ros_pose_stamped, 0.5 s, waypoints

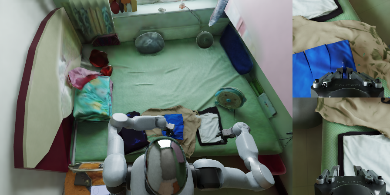R 291 -546 111, 1 21 -98, 100 1 1, 38. L 354 -177 89, -9 -45 -89, -93 35 -8, 10. Camera -23 49 1462, 49 1 -87, -2 -100 -2
right_pose: {position: {x: 0.2908, y: -0.5463, z: 0.1111}, orientation: {x: -0.699, y: -0.708, z: -0.077, w: 0.069}}
right_gripper: {position: 0.0380}
left_pose: {position: {x: 0.3543, y: -0.1771, z: 0.0890}, orientation: {x: 0.545, y: -0.804, z: 0.166, w: 0.171}}
left_gripper: {position: 0.0097}

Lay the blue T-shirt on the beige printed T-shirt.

right_pose: {position: {x: 0.2911, y: -0.5525, z: 0.0853}, orientation: {x: -0.688, y: -0.720, z: -0.064, w: 0.066}}
right_gripper: {position: 0.0370}
left_pose: {position: {x: 0.3178, y: -0.1764, z: 0.0552}, orientation: {x: 0.551, y: -0.800, z: 0.148, w: 0.185}}
left_gripper: {position: 0.0000}
